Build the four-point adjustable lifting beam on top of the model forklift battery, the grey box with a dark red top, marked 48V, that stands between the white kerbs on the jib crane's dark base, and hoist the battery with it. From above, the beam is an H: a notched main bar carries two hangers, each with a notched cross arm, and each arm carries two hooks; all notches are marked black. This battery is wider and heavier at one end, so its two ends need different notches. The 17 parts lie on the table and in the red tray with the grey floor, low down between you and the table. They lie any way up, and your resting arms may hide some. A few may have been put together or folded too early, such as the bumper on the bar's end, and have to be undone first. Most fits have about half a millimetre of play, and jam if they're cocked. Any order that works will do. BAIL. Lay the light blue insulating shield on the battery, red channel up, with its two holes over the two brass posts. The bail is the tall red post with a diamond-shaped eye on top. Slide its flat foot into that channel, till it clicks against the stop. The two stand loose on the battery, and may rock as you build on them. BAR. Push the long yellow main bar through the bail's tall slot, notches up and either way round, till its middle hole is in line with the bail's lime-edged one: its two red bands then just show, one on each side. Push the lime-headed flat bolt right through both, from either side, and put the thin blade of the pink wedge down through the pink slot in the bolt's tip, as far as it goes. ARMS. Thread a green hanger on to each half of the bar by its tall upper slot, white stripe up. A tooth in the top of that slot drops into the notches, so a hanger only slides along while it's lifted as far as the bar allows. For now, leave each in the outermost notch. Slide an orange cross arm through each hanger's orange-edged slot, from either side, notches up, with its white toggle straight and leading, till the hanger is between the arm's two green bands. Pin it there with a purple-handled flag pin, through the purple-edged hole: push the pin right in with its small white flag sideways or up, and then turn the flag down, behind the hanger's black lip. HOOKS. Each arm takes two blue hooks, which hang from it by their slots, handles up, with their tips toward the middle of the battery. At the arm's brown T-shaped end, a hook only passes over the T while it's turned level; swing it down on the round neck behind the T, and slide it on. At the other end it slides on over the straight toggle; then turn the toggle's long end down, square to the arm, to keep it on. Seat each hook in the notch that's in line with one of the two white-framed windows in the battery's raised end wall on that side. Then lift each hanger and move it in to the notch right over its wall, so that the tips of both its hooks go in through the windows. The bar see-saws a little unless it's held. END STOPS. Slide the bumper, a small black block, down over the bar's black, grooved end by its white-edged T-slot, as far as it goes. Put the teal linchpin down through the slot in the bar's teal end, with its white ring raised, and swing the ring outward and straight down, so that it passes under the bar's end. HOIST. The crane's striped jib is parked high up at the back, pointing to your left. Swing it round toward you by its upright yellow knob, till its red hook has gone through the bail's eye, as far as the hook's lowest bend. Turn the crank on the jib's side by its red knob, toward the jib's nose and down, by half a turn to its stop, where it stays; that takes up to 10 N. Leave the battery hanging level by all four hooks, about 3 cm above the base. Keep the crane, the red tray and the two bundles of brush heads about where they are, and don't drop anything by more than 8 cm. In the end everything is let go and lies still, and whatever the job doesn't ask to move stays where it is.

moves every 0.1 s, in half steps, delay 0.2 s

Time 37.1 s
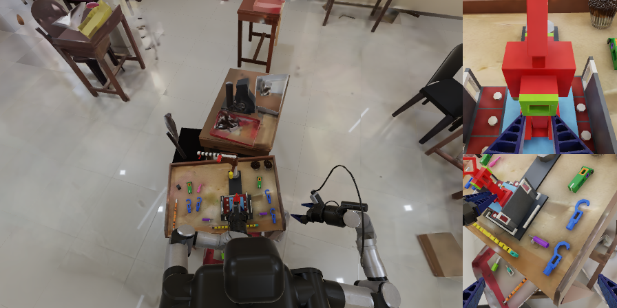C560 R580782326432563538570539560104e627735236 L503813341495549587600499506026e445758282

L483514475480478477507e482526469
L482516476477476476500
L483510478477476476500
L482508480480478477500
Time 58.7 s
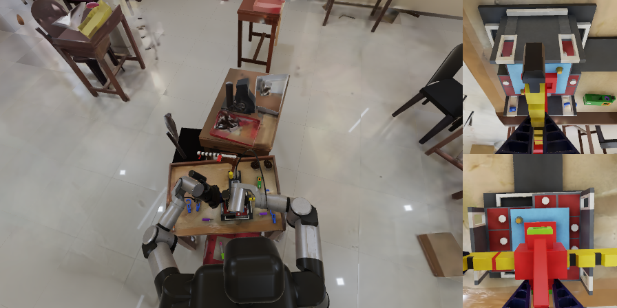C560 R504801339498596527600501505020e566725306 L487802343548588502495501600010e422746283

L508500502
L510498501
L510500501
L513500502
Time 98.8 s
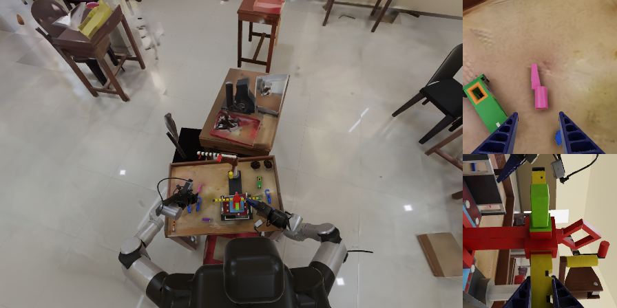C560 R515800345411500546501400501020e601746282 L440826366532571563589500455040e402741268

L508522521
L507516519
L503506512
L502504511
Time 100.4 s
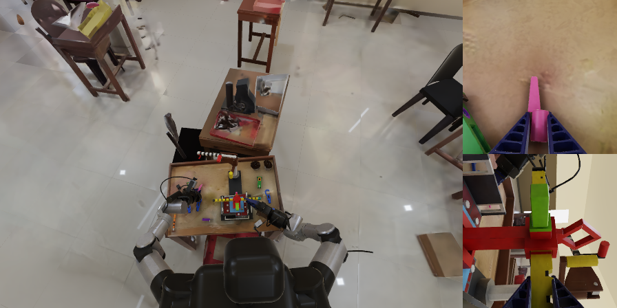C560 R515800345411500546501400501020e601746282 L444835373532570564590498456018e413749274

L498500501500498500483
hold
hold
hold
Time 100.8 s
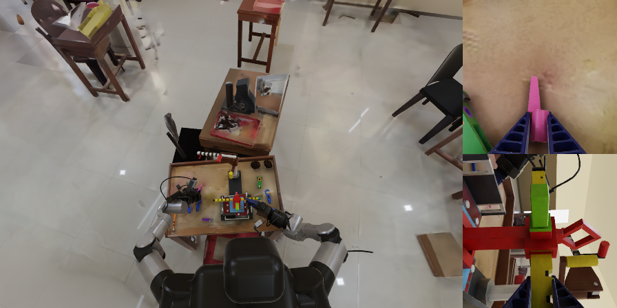C560 R515800345411500546501400501020e601746282 L444835373532570564590499457018e413749274

hold
L500484500
L500470500
L504448502
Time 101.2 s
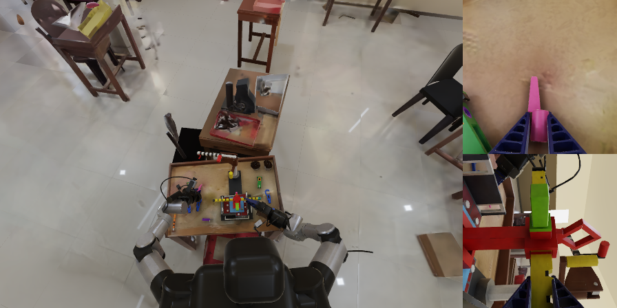C560 R515800345411500546501400501020e601746282 L443835373532570564590499456018e412748274

L506438503
L506460503
L506486503
hold
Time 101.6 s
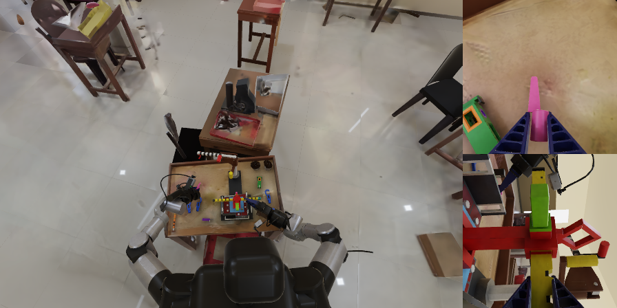C560 R515800345411500546501400501020e601746282 L443826373532570564590499457018e407743273

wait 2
L520494495489490493490
L540488489479480487490
L550476490478478485490
L543474491477476483490
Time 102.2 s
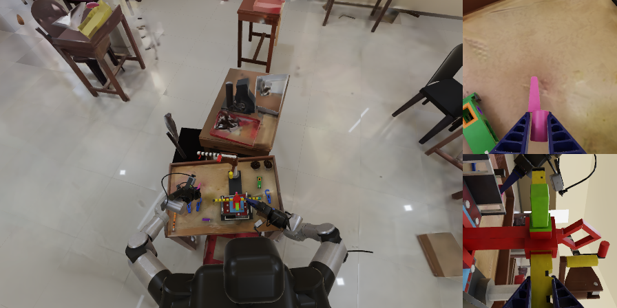C560 R515800345411500546501400501020e601746282 L445826371530573561592493462018e407742274

L537472492477476483490
L536472491477476483490
L534470492478476485490
L532470491476476486490
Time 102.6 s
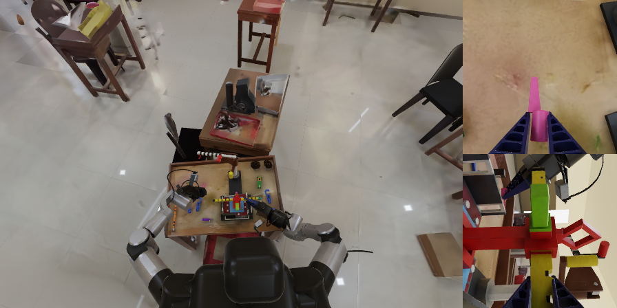C560 R515800345411500546501400501020e601746282 L453822369529580553596477483018e409740277

L533468493477476483490
L531468494477474483490
L527470494475474484490
L528468493475476484490
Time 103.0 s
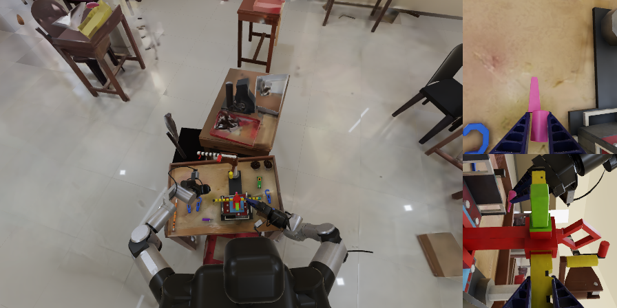C560 R515800345411500546501400501020e601746282 L460816366529586542594465505018e411737281

L527468494478474485490
L527468494478474485490
L529468495475474484490
L529466497475474484490
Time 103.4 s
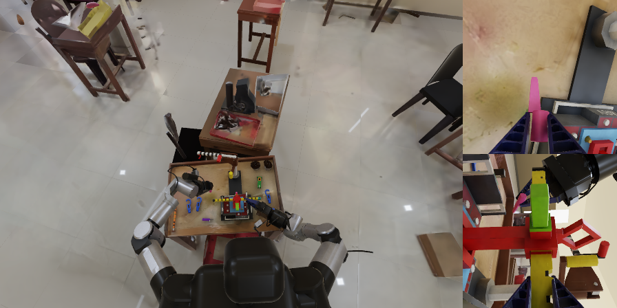C560 R515800345411500546501400501020e601746282 L466811363532589532586458530018e415735285

L529466497475474484490
L528468496475474484490e522500515
L529468495478474485490e523500512
L532468495477474483490
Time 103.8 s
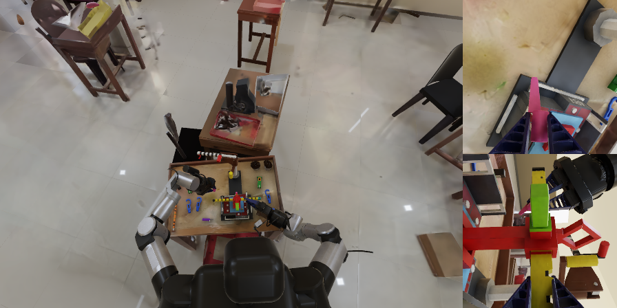C560 R515800345411500546501400501020e601746282 L472804361538590521573457553018e419733289

L532468495475474484490
L533468497475474484490
L533470497475474484490
L533472497475474484490
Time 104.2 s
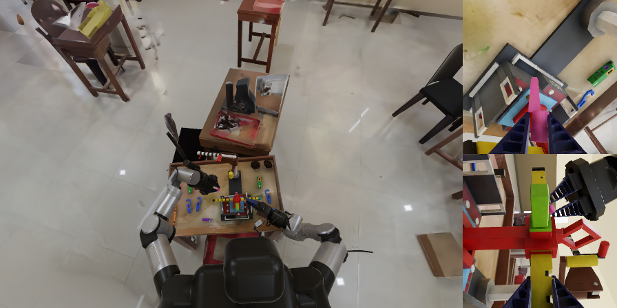C560 R515800345411500546501400501020e601746282 L479798359545589512557462573018e424732292

L533472497475474484490
L535472496475474484490
L537472497475474484490
L538474499475474484490
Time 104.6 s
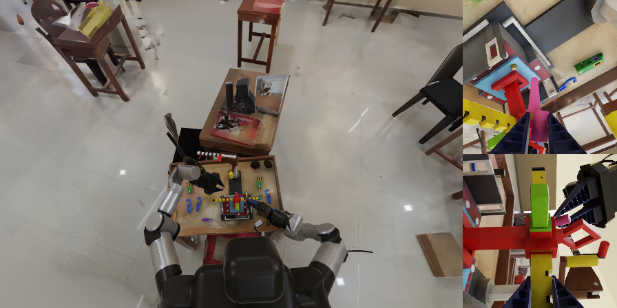C560 R515800345411500546501400501020e601746282 L486793358553585504538472588018e428731294

L538478499475474484490
L537480497478474485490
L522488499486486492490
L521492500489488493490
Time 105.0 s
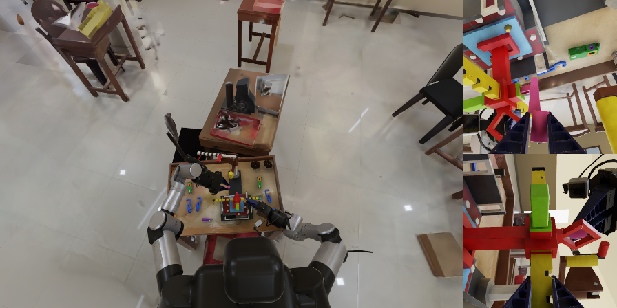C560 R515800345411500546501400501020e601746282 L494788357562579500517486598018e431731295

L523492500485484490490
L525492499487486489490
L516498500490490494490
L510502501493490495490
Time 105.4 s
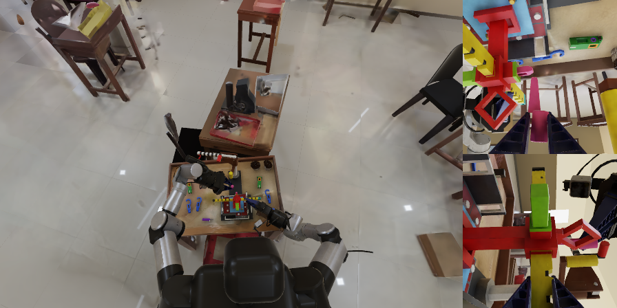C560 R515800345411500546501400501020e601746282 L499786356567574499507496600018e432732295

L512504500493490495490
L512504500493492495490
L513502502495494496490
L510502501494492497490
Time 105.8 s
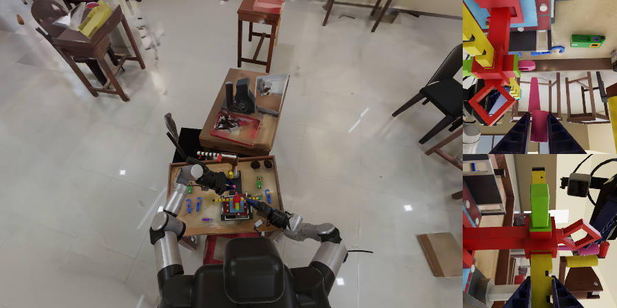C560 R515800345411500546501400501020e601746282 L502786356569572498500502600018e433734295

L512504500493492495490
L510502501495496496490
hold
hold
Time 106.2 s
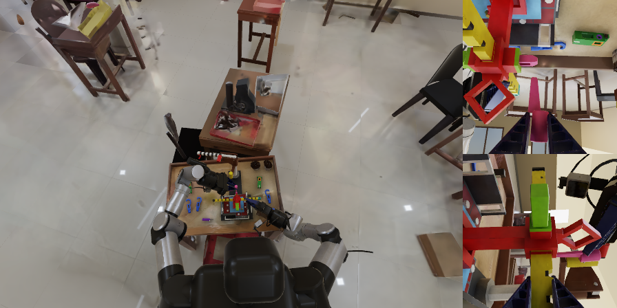C560 R515800345411500546501400501020e601746282 L504787356571570498496506600018e434735295

hold
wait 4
L500504496499498503490
L500506493
L500510488498500504490
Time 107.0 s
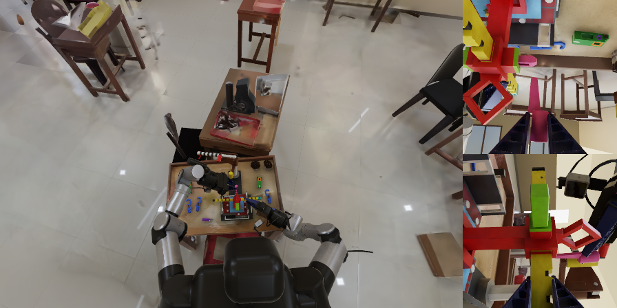C560 R515800345411500546501400501020e601746282 L504787356572570498495507600018e434735295

L499510491
L499510494499498505490
L498512492499498505490
L499508491
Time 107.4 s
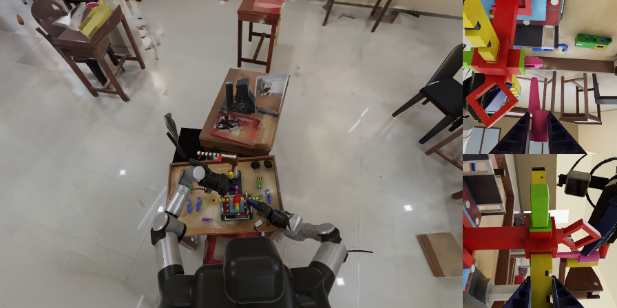C560 R515800345411500546501400501020e601746282 L505788355570571498494508600018e433736294

L497506495
L497504499
L498504501
L500504500
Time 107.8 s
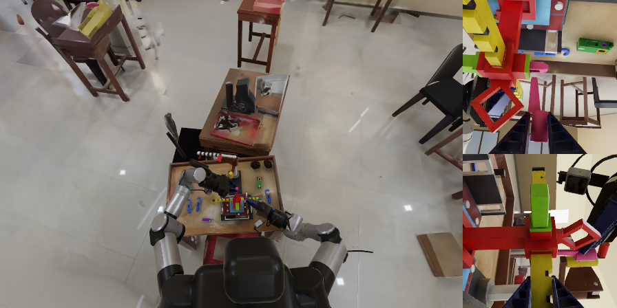C560 R515800345411500546501400501020e601746282 L505789353569572498494508599018e432736294

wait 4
L499504498
L499506498498498501490
L497504499
hold
hold
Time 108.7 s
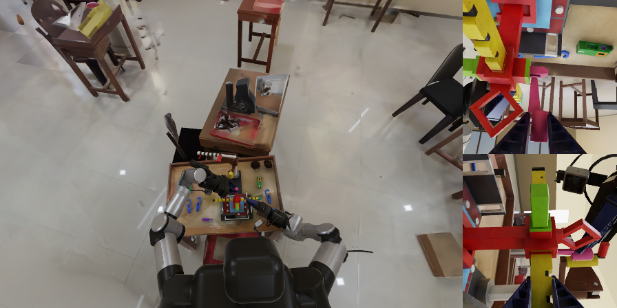C560 R515800345411500546501400501020e601746282 L504790353569573498493509599018e432737293

hold
L499504498
L499510498
L499514498
L499512498
L498514497
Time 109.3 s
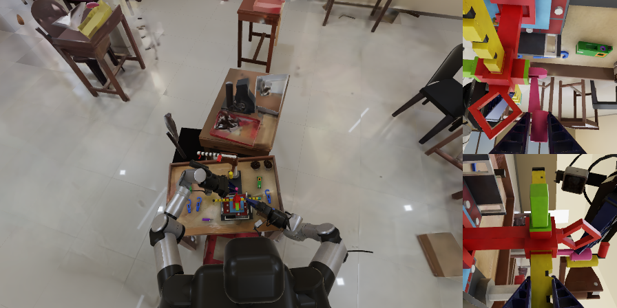C560 R515800345411500546501400501020e601746282 L504790354569573499493509599018e432737293

L499518494
L500500500500500500490
hold
hold
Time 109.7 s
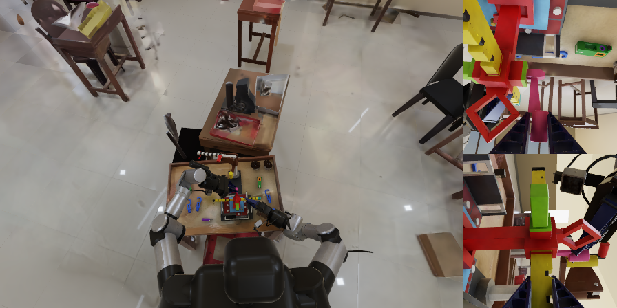C560 R515800345411500546501400501020e601746282 L504791354569572499493508599018e432737293

hold
L498496497
L497492495
L500494496
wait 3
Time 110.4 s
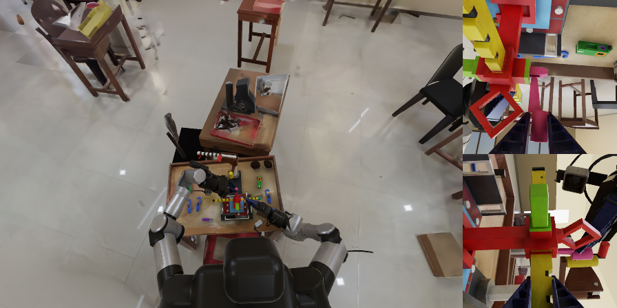C560 R515800345411500546501400501020e601746282 L504790353569573499493508599018e431737293

L500504500
L499508498501500497490
L499512498
L499512498
L500516496
L499518494
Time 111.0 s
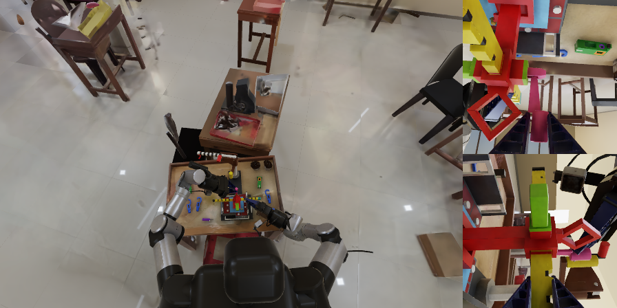C560 R515800345411500546501400501020e601746282 L504791354570572500493507599018e431738293

L500500500500500500490
hold
hold
hold
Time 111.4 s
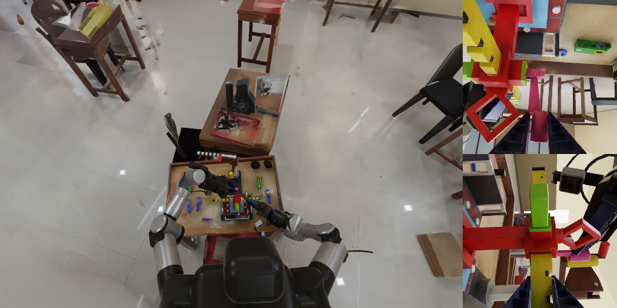C560 R515800345411500546501400502020e601746282 L504791354570571500493507599018e431738293

L498498497
L497494495497502502490
L498496497
hold
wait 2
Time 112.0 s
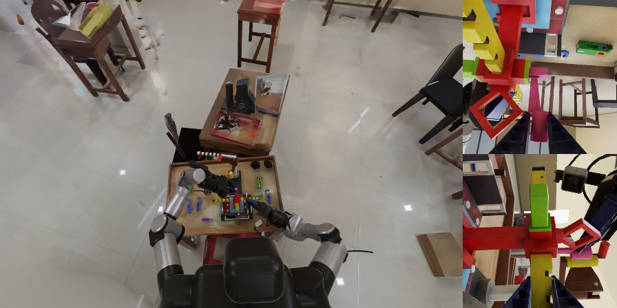C560 R515800345411500546501400502020e601746282 L504790353569572499493509599018e431737293

L499504498
L499508498501500497490
L499512498
L499514498
L500516496
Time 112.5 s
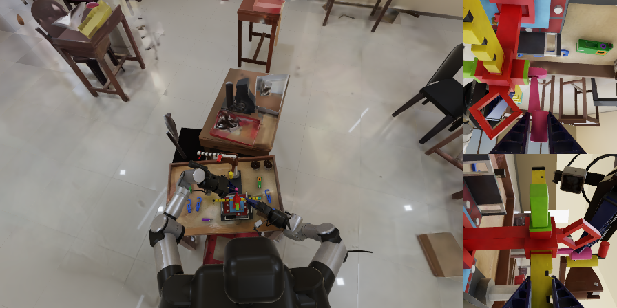C560 R515800345411500546501400502020e601746282 L504790353570571499493508599018e431737293

L500500500
hold
hold
hold
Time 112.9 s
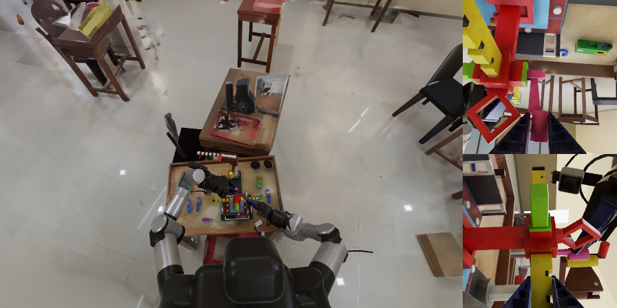C560 R515800345411500546501400502020e601746282 L504791354571571499493508599018e432738293

hold
L499498498
L501494497
L501494497
hold
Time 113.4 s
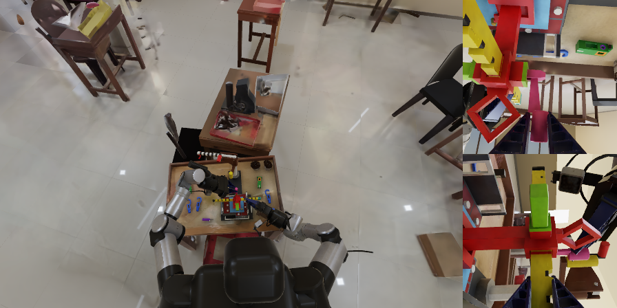C560 R515800345411500546501400502020e601746282 L504791354570571499493508599018e432738293

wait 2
L500504500
L500508500
L500512500
L499514498
